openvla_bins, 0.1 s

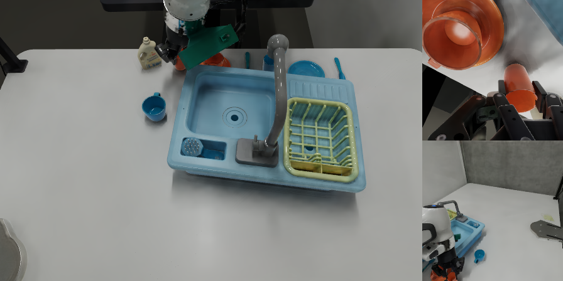R -85 -225 728, -17 20 97, -80 54 -25, 38. Camera 590, 0 -46 -89

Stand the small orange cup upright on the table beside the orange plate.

128 128 128 128 128 128 1
